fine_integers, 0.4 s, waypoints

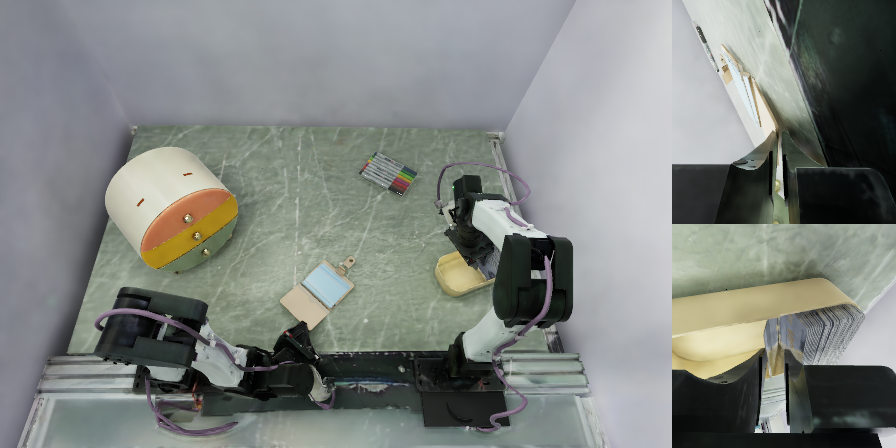R 260 -382 50, 10 -31 -95, 39 -86 32, 16. L 104 45 11, 64 -55 -54, -39 37 -84, 4. Camera -180 10 948, 52 -4 -85, -1 -100 4
26001,-38217,5049,27502,5872,479,1602,10449,4459,1087,-9870,22318,-12034,371

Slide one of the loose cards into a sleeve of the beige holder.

26066,-37920,5060,27586,5925,702,1562,10448,4463,1089,-9891,22309,-12045,0
